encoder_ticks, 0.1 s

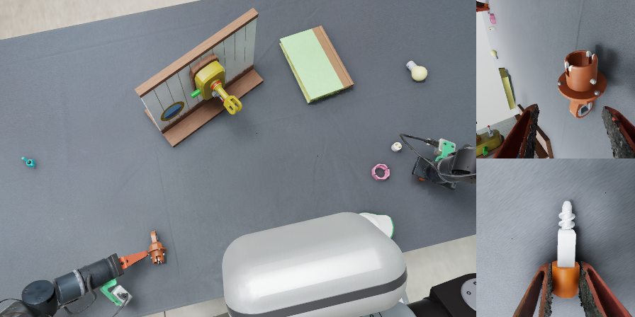R joints 2 96 -54 -39 -61 92, 256 -479 15, 11 -9 -99, -61 -80 0, 17. L joints 10 96 -62 -67 24 -144, 243 299 63, 18 -83 -53, -3 53 -85, 46. Camera 164 69 1029, 26 -7 -96, -25 -97 0
2069,3139,1431,1599,1357,3096,17,2166,3142,1341,1285,2323,408,46

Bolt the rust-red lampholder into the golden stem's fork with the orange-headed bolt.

2069,3139,1431,1599,1357,3096,0,2216,3127,1344,1253,2327,376,47
